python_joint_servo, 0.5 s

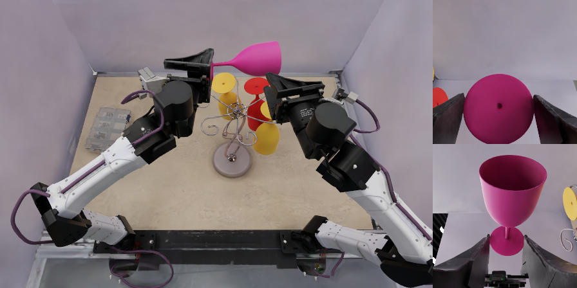R joints 44 57 76 -21 33 89, 271 -123 484, 98 21 -1, 0 -2 -100, 40. L joints -53 80 89 -12 -47 -91, 333 28 478, 99 -10 -2, 1 -3 100, 75. Camera -165 5 968, 49 0 -87, 0 -100 0
right.servo_j([0.773, 0.991, 1.332, -0.366, 0.569, 1.562])
right.gripper.move(0.040)
left.servo_j([-0.920, 1.398, 1.545, -0.205, -0.818, -1.589])
left.gripper.move(0.075)

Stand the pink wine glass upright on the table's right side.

left.servo_j([-0.921, 1.392, 1.543, -0.202, -0.826, -1.587])
left.gripper.move(0.061)
